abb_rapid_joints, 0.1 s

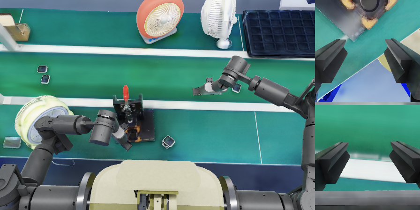R joints -8 73 -1 -74 69 71 56, 530 -218 65, 32 6 -95, 9 -100 -3, 56. L joints 30 89 -19 -112 -65 117 -60, 276 160 88, 2 -1 -100, -64 -77 -1, 53. Camera -31 9 1236, 39 0 -92, 2 -100 1
T_ROB_R: MoveAbsJ [-8.5,73.0,-1.3,-74.1,68.8,71.5,55.6], vmax, fine, tool0;
T_ROB_R: g_MoveTo 56.3;
T_ROB_L: MoveAbsJ [30.0,89.4,-19.3,-112.1,-64.8,116.5,-60.4], vmax, fine, tool0;
T_ROB_L: g_MoveTo 52.5;

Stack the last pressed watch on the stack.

T_ROB_R: MoveAbsJ [-9.4,66.1,1.1,-64.0,68.2,73.0,57.1], vmax, fine, tool0;
T_ROB_R: g_MoveTo 58.4;
T_ROB_L: g_MoveTo 54.6;
